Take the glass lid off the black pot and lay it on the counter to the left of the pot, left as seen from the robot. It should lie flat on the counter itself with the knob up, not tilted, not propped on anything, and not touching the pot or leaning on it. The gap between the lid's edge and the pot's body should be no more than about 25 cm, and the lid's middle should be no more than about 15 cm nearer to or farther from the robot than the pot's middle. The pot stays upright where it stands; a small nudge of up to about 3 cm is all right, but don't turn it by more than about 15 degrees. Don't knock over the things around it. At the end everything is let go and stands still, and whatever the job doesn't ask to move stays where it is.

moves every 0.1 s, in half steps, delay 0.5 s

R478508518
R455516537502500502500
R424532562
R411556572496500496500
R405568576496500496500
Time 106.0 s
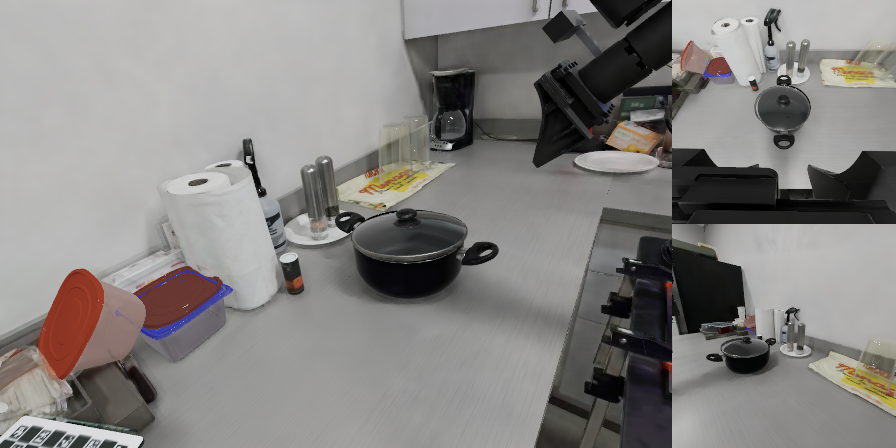C526 R572544379443566549565500576075

R407568576
R407566576498498498500
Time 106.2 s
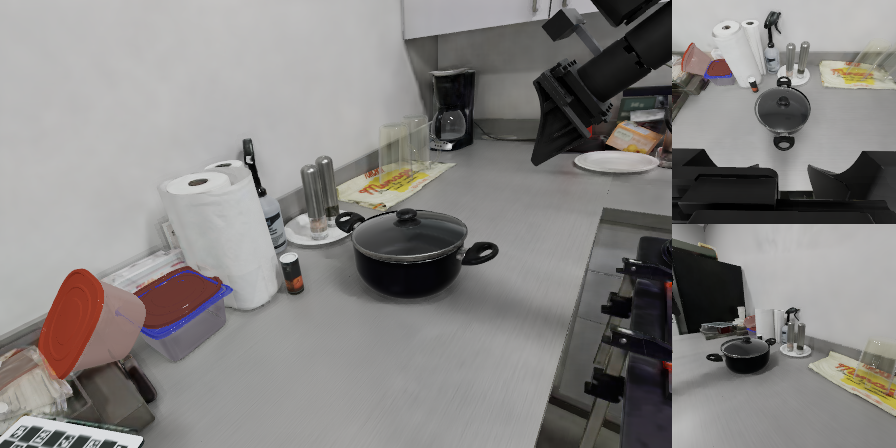C526 R570543381441564550565500576075

R405568576
R407578572498498498500
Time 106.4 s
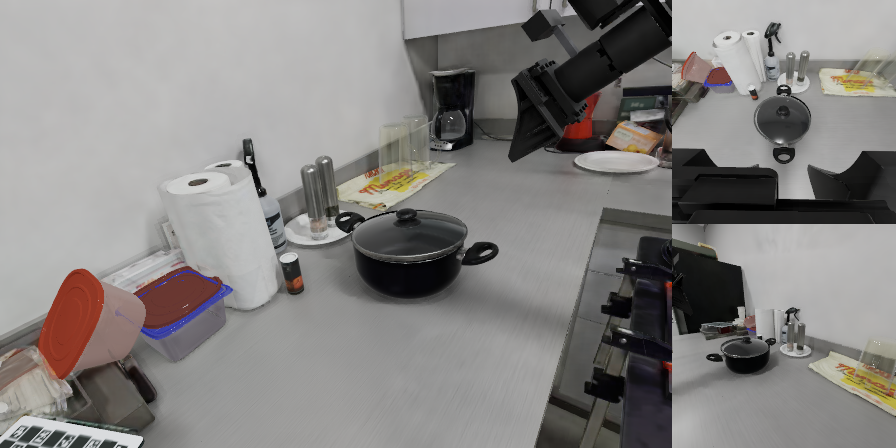C526 R563544387440562551565500576075

R409588570
R422594562
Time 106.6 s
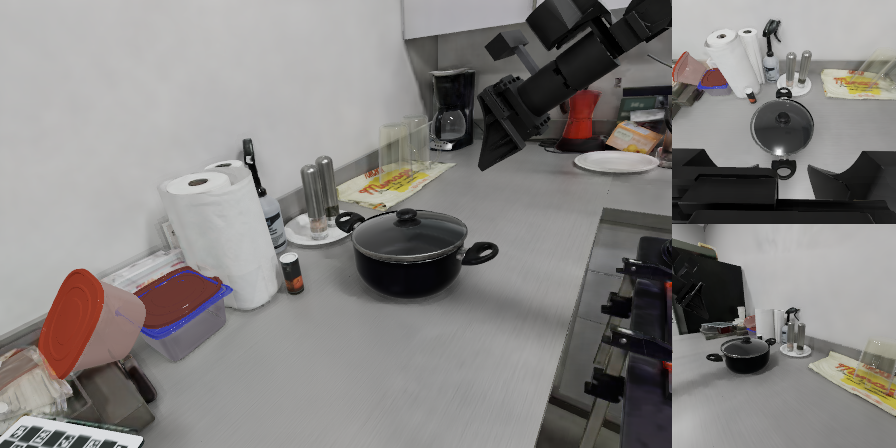C526 R555549393440562551565500576075

R432596553497498494500
R449592538497498494500
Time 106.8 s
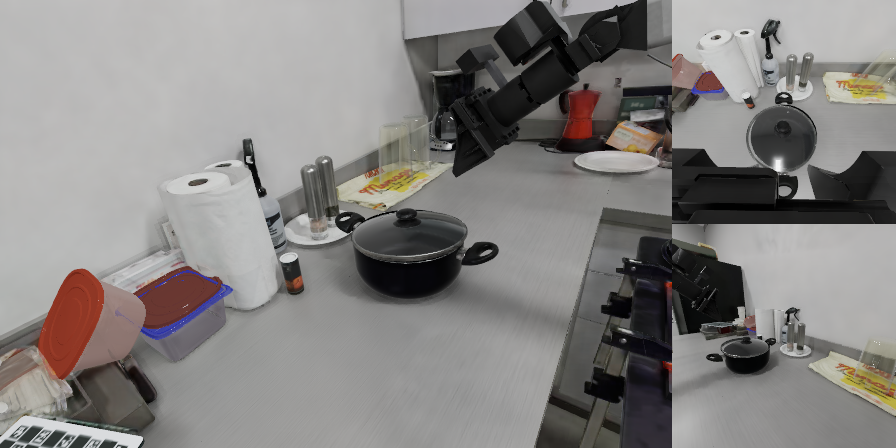C526 R547552400439561551565500576075

R461588528
R474578517497498494500
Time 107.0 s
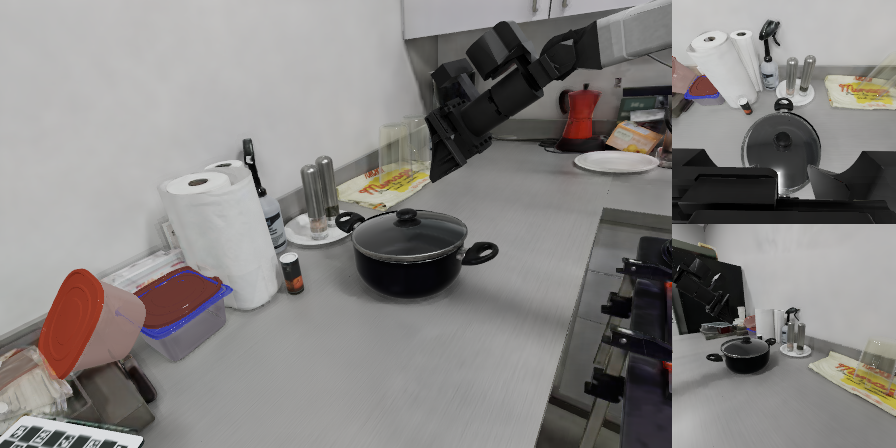C526 R539557407439560552565500576075

R481572510495498491500
R487564505495498491500
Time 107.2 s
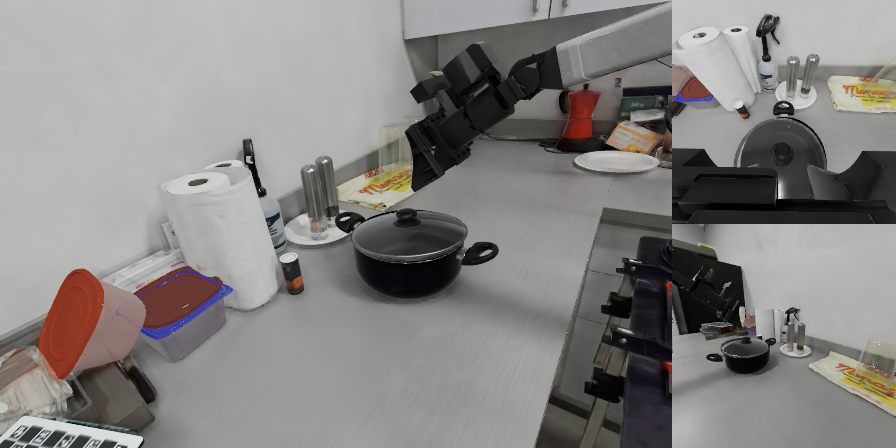C526 R532563413439560552565500576075

R492556503495498491500
R494550499495498493500
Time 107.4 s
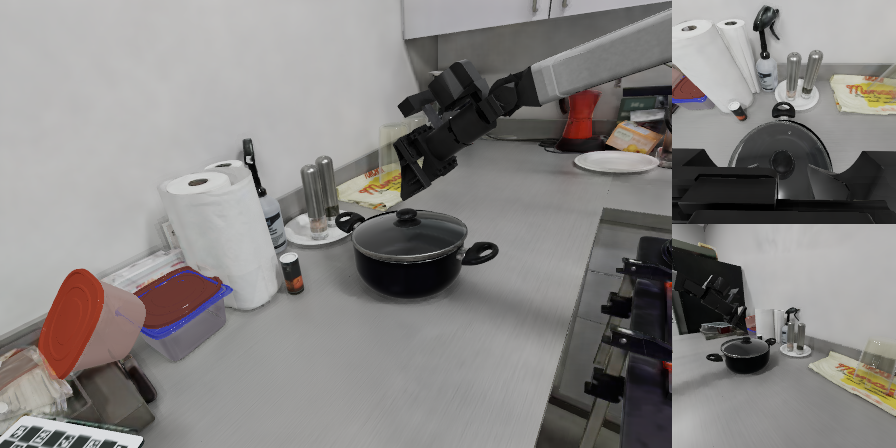C526 R528568416439560552565500576075

R494546499497498494500
R496542498497498494500
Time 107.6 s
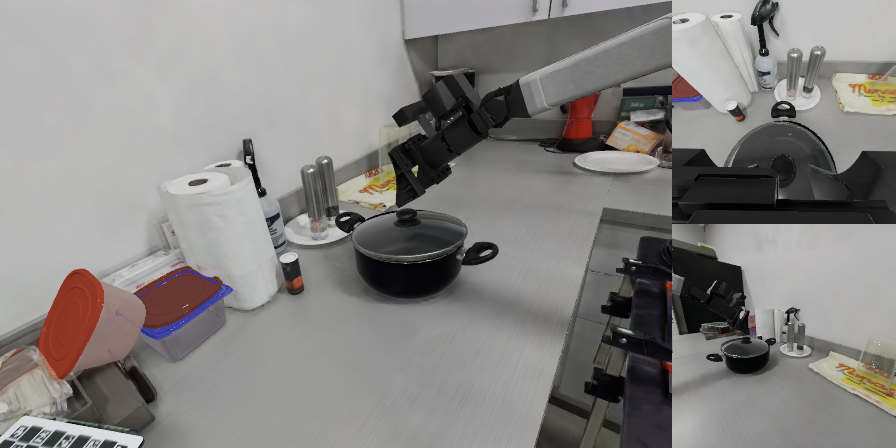C526 R526572418439560552565500576075

R498544498495498491500
R498544496495498491500
